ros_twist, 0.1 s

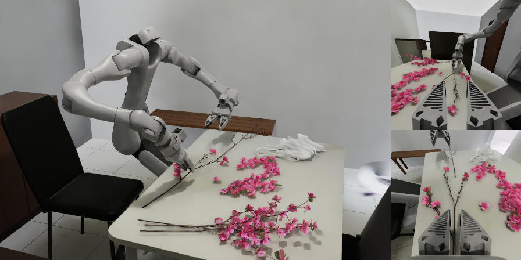R 304 -235 51, 19 61 -77, 97 -26 4, 31. L 316 86 141, -5 -97 -24, -100 4 4, 65. Camera 874 -1733 823, -32 88 -34, 94 34 0

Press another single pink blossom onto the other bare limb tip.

right_twist: {linear: {x: -0.025, y: -0.064, z: 0.143}, angular: {x: 0.00, y: 0.00, z: 0.00}}
right_gripper: {position: 0.032}
left_twist: {linear: {x: 0.000, y: 0.000, z: 0.000}, angular: {x: 0.00, y: 0.00, z: 0.00}}
left_gripper: {position: 0.066}
